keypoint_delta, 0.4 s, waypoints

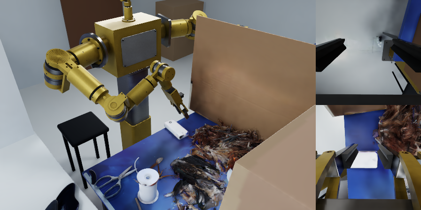R 140 828 1120, 39 88 26, 56 0 -83, 45. L 481 823 1365, 2 100 2, -74 2 -68, 91. Camera 966, 0 56 83, 100 0 0

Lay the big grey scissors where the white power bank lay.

R414543397458530442473510443 L500500500
